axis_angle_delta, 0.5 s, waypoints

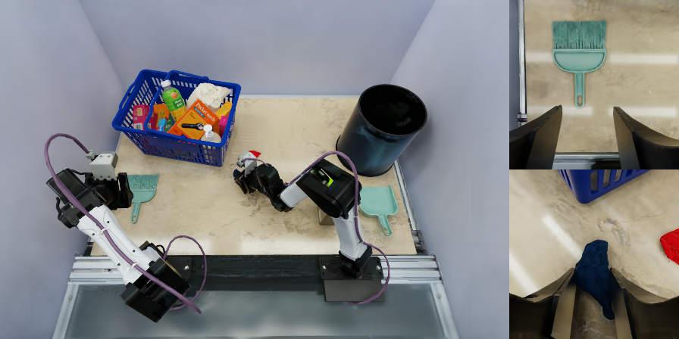R 333 54 18, 62 68 -40, 74 -67 0, 37. L 187 406 192, 71 1 -71, 1 -100 0, 55. Camera -163 9 978, 48 -1 -88, 0 -100 1

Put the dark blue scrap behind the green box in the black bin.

right position: -1.4 -2.6 3.1; rotation: -0.81 0.58 -0.12 5.0; gripper: 3.2
left rotation: -0.05 -0.90 -0.43 0.1; gripper: 5.5
